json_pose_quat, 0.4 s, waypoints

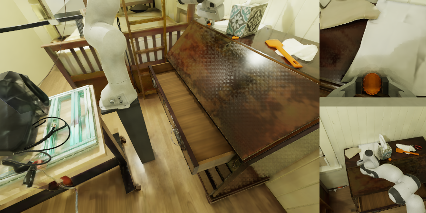R 665 238 270, 31 6 -95, 20 -98 0, 30. Camera 69 -627 528, 14 68 -72, 95 -29 -9
{"arm": {"position": [0.665, 0.238, 0.270], "rotation": [0.016, -0.983, -0.097, -0.157], "gripper": 0.030}}

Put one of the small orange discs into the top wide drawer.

{"arm": {"position": [0.651, 0.236, 0.314], "rotation": [0.016, -0.983, -0.097, -0.156], "gripper": 0.026}}
